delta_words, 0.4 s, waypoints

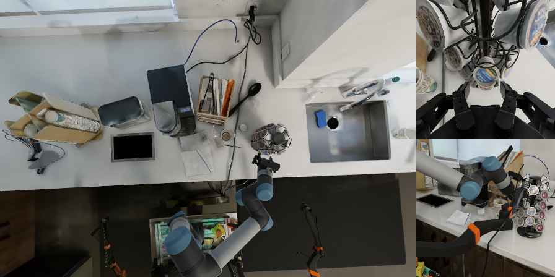R 321 1262 -32, 21 80 56, 93 1 -37, 56. Camera 1470, 0 100 6, 100 0 0

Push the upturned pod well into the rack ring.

R left 12 up 1 away 3 tipaway 0
